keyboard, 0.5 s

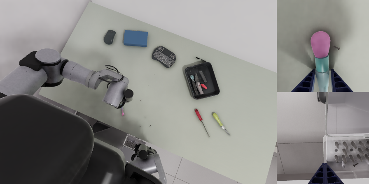R 35 927 -168, 0 100 0, -92 0 39, 2. L -101 871 93, -5 100 0, 99 5 11, 25. Camera 885, 0 99 16, 100 0 0

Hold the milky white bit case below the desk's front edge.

R> x2 L> r2 s1 i11 x1
